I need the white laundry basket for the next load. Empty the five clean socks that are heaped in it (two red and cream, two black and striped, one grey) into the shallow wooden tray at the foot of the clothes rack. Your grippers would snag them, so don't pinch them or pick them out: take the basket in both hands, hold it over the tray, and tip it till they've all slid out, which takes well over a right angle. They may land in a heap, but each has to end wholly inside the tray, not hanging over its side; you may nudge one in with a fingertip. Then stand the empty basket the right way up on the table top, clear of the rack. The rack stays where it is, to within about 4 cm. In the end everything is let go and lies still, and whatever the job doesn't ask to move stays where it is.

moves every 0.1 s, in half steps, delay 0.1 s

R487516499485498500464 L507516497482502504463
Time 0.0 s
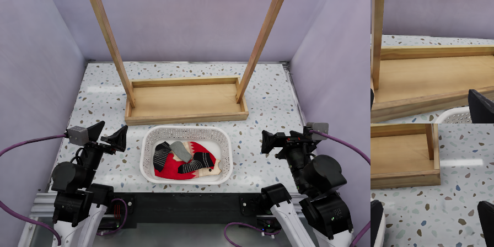C561 R573647324493511599600506506086 L443648330525485596594479472086

R476530500468496501464 L514530496463504506463
R465544500452496502475 L521544493445506510474
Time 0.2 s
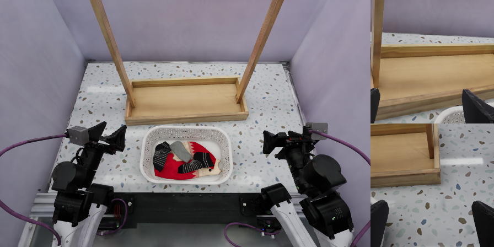C561 R571649324490514599599506509064 L443650330526488596594478472063

R478546499444508503500 L519544489437504511500
R480550496440510503500 L517554488429502512500
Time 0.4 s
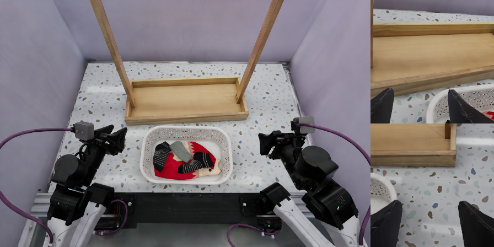C561 R567653325485527595599506513051 L446653330530503595593477472050

R471554489437506507500 L513562485423500513500
R464556488435502507500 L514566483418500513500
